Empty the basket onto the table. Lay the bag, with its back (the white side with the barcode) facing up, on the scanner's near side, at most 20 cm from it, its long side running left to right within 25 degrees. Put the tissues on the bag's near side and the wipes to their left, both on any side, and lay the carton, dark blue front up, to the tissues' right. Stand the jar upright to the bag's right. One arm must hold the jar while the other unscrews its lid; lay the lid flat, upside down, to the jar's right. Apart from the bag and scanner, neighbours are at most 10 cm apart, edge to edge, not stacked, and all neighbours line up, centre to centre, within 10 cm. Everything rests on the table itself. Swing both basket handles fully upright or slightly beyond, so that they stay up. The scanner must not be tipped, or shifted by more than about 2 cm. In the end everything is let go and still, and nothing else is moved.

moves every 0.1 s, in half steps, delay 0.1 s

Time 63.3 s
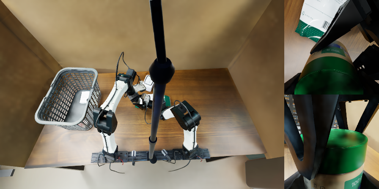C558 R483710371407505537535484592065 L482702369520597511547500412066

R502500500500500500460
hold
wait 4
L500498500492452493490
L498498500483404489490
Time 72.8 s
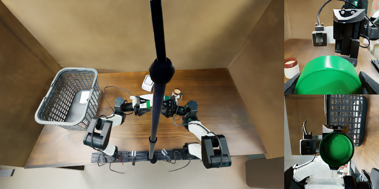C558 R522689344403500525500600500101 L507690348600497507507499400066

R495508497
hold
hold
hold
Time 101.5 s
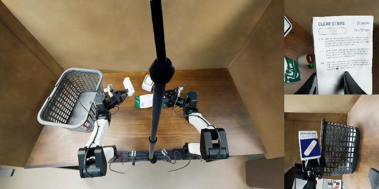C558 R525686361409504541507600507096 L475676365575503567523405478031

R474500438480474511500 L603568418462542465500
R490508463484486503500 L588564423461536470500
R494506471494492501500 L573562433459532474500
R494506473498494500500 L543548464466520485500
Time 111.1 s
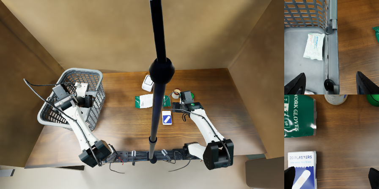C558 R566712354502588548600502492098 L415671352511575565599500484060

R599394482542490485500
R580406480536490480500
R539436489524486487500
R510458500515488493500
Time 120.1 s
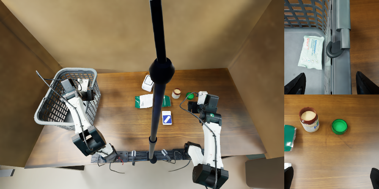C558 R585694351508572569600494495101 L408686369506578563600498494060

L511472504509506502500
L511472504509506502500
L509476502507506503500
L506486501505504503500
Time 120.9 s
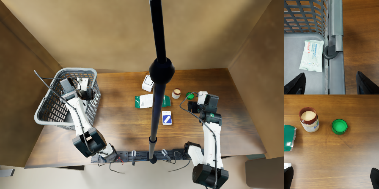C558 R585694351508572569600494495101 L409682369506575566600499492060

hold
L500504500
L500504500
L500504500
L500506500
L500506500
L500506500
L502468491
L503432485
L471396496500494500500
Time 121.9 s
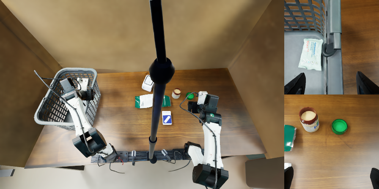C558 R585694351508572569600494495101 L410680367507576564600498492060

L433390513502488502500
L389458535494484499500
L359522547487484497500
L379594553476498493513
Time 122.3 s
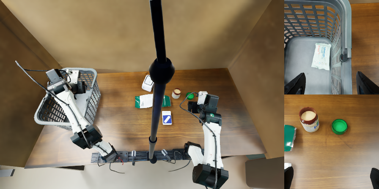C558 R585694351508572569600494495101 L399665370502576565600499498060

L409634553469510490513
L455654549468524486517
L477656546471530488511
L500656545477530487515
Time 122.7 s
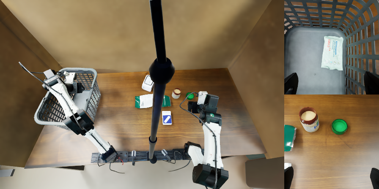C558 R585694351508572569600494495101 L386687378511586550599491494081

L513654548481528488511
L525636550488520492505
L537628545490514492500
L532590524492506492500
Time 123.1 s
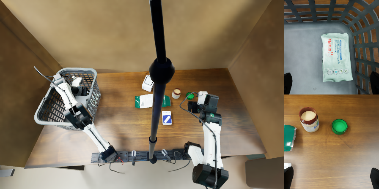C558 R585694351508572569600494495101 L386709386519589541598487484094

L520554506492502492500
L510532498492500493500
L508526500494498493500
L506526501494498493500
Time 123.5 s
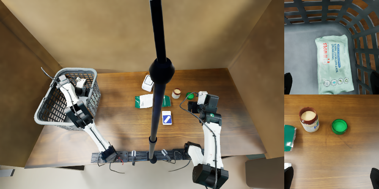C558 R585694351508572569600494495101 L388715388521589540597486481094

L508526498494498493500
L506524501495500495500
L506520499495500495500
L504510501
L504502501
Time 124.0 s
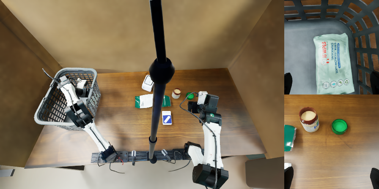C558 R585694351508572569600494495101 L388718388522590538597484482094

L504496501
L502494502
L500494500
L498494500
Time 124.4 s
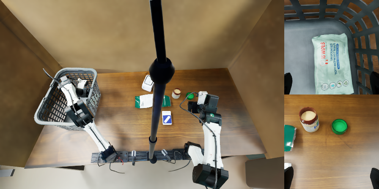C558 R585694351508572569600494495101 L389719388523590538597483482094

L497494503
L497494503
L497494503
L497494503
L497496503
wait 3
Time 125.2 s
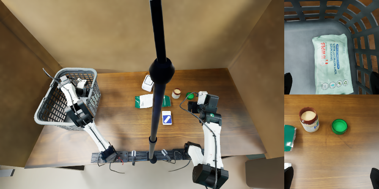C558 R585694351508572569600494495101 L389718388523590538597483482094

hold
L504524499501498504500
L510544500501496506500
L521560491497496505500
L524546487495496507500
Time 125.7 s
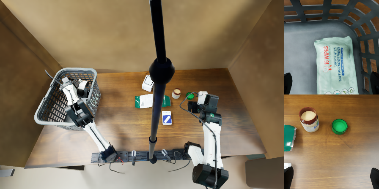C558 R585694351508572569600494495101 L389725390522589539597484482094

L512520489500496510500
L506504489500494510500
L502498489502494510500
L500498492502496508500
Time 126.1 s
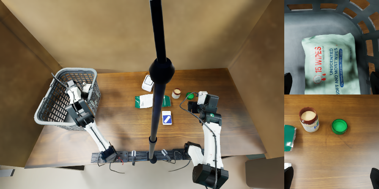C558 R585694351508572569600494495101 L392733390521590538597485483094

L502494491499498506500
L504488491499498506500
L502496491499498506500
L500504492499498506500
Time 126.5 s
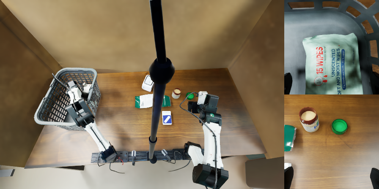C558 R585694351508572569600494495101 L391734390519590539598486484094

L500510490
L499514488
L499518488
L499522486
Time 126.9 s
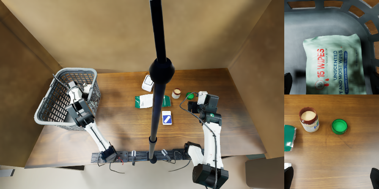C558 R585694351508572569600494495101 L391736390518590540598487484094

L501518485
L501514485
L501512485
L501512485
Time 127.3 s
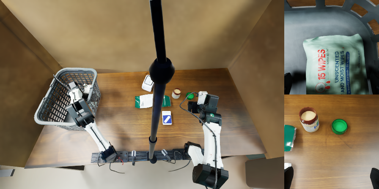C558 R585694351508572569600494495101 L391737390518590540598488484094

L501510485
L501512485
L501508487
L502504489
L502502489
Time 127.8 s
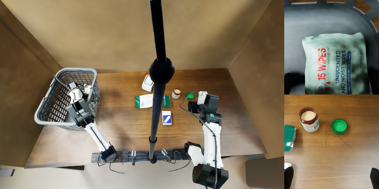C558 R585694351508572569600494495101 L391738390517590540598489484094

L502502491
L503502493
L503502495
hold
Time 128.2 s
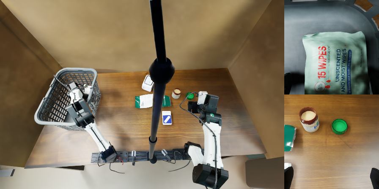C558 R585694351508572569600494495101 L390738389516590540598490484094

hold
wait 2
L498502498500498502500
L492504500501498504500
L487506499500496508500
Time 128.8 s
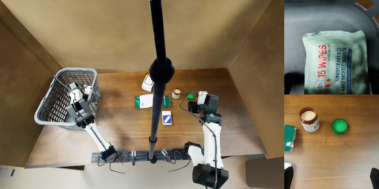C558 R585694351508572569600494495101 L390738389515591540598490484094

L483506498500494510500
L481506498500494510500
L481506498498492511500
L484504500498494509500
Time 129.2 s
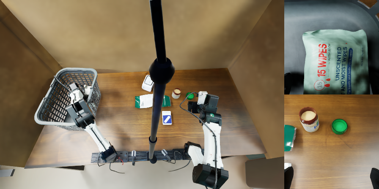C558 R585694351508572569600494495101 L390738389513590541599493485094

L484504500497494507500
L485504499497496507495
L486504501497496507495
L486504501499496504490
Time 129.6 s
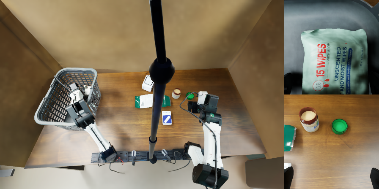C558 R585694351508572569600494495101 L389738388511591541599494486090

L490502500499496504490
L492502502500498502490
L495502503500500500490
L498502502502500500490
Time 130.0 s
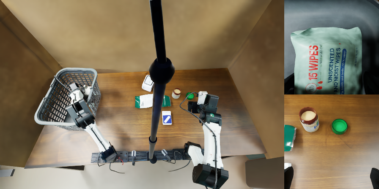C558 R585694351508572569600494495101 L388739388508592540599497488075

L499500504502502500490
L500500502502502500490
L501500504502502500490
L500500502502502498490
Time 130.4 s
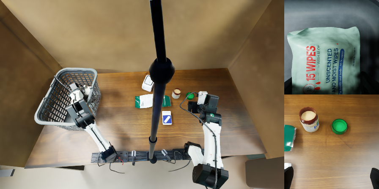C558 R585694351508572569600494495101 L388739388507592539599497488069

L500500502502502498495
L501500504502502500495
L503500505502502500495
L503500503502502498505
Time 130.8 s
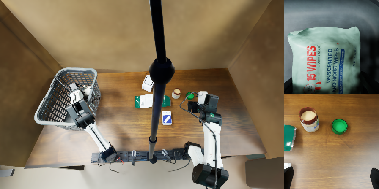C558 R585694351508572569600494495101 L388739388507592539599497488068

hold
L501500504502502498517
L503500503502502500517
L500500502500500500510
hold
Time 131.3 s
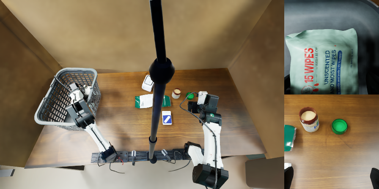C558 R585694351508572569600494495101 L388739389509591541599496487084

L496502499
L496502499
L496502499
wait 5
L498476498501494496500
L496452501502488491500
L495428505503490487500
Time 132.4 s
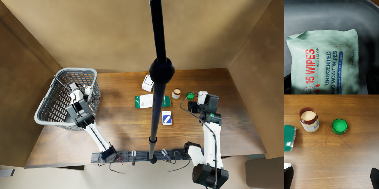C558 R585694351508572569600494495101 L389738388510591539599494488084

L492410512507492484500
L500422516512494489500
L512444516515496493500
L526466509511498494500
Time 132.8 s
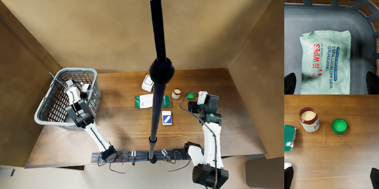C558 R585694351508572569600494495101 L388730388513592537599489492084

L534470505509498496500
L529480504509500496500
L528480504510500498500
L518478508512502499500
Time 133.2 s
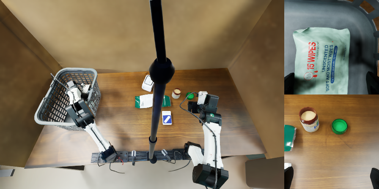C558 R585694351508572569600494495101 L389733387514592537599487494084

L514480507512502499500
L508478508512502499500
L506482507510502498500
L501484506510502498500
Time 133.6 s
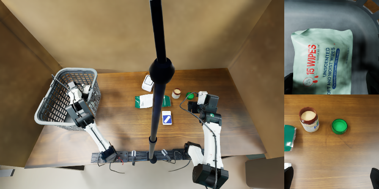C558 R585694351508572569600494495101 L389735388514591538599488494084

L499490504507502496500
L503490503507502496500
L503490505507502496500
L499480504507504496500
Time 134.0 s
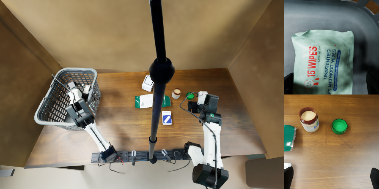C558 R585694351508572569600494495101 L389736388513591538599488494084

L493472506507504496500
L485468507508502498500
L476462511512502499500
L482466512512502499512
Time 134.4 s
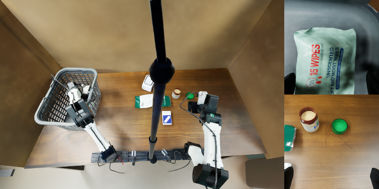C558 R585694351508572569600494495101 L388736388514592537599487494084

L490474510510504500512
L498490509508504498506
L500500508510504498500
L500504510510504498500
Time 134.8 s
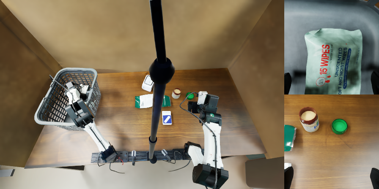C558 R585694351508572569600494495101 L386736388514591538599487494096

L501508506508504498500
L506508499505502495500
L507502496505502495500
L507496496505502495500
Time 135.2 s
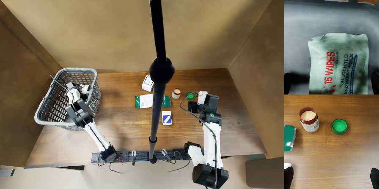C558 R585694351508572569600494495101 L385738390513591540599489494096

L509496494505502495500
L509496494503502495500
L509496494503502495500
L509496494
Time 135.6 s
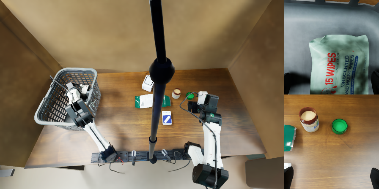C558 R585694351508572569600494495101 L385738390513590541599488493096

L509498494
L509498494
L507498496
L505498497
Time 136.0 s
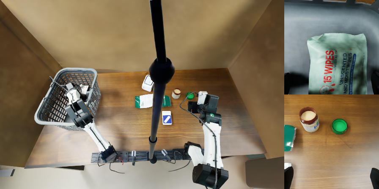C558 R585694351508572569600494495101 L385737390514590542599488492096

hold
hold
hold
hold
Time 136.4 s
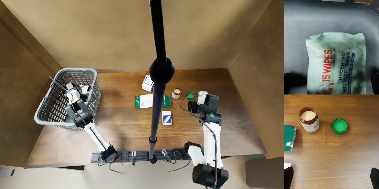C558 R585694351508572569600494495101 L385737389515590542599487492096

L502474502
L504452501
L501434506502500502495
L492418518508500507495
L491416526514500509490
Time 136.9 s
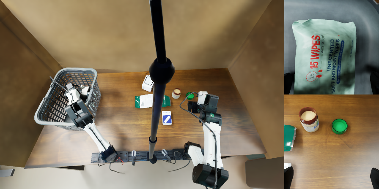C558 R585694351508572569600494495101 L388736385520591536598482493093

L497422531517500513490
L510436528515500511490
L524450523512500510490
L523468522510500510490
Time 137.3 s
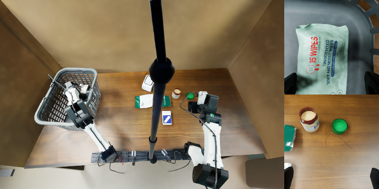C558 R585694351508572569600494495101 L389731386518591537598483494078

L514482517508500508493
L501488516508500508500
L495492515508500508500
L490490519508500508500
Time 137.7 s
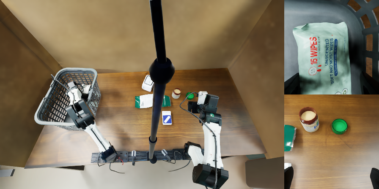C558 R585694351508572569600494495101 L393733386519591538598482494069

L485488518508500508500
L480492519508502508500
L479498517506502509500
L477504515506502507500
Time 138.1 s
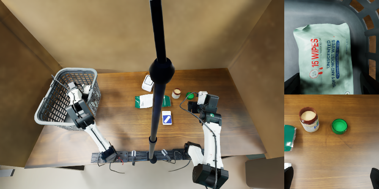C558 R585694351508572569600494495101 L392733387518590539598483494069

L477510515506502507500
L479510515504502507500
L482508510503502505500
L482506510503502505500
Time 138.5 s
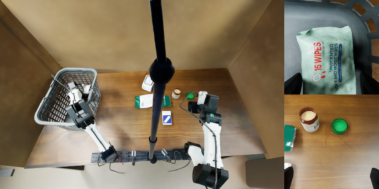C558 R585694351508572569600494495101 L392734388517590540599484493069

L482504510503502505500
L482504510503502505500
L482504510503502505500
L486502509
L488494509
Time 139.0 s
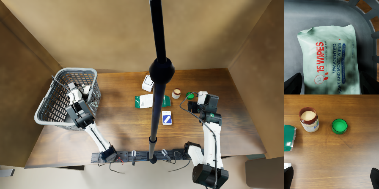C558 R585694351508572569600494495101 L391736388517590540599484493069

L490490508
L492490508
L493492508
L495494505
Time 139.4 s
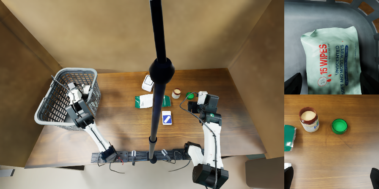C558 R585694351508572569600494495101 L390735388516590541599486492069

L497496503
hold
hold
hold
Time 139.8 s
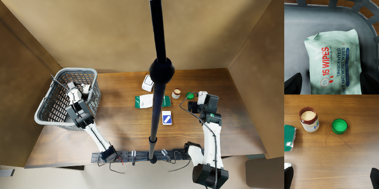C558 R585694351508572569600494495102 L389734389516589542599487492069

L500480498
L498458498
L498440500
L497434503
L498444500
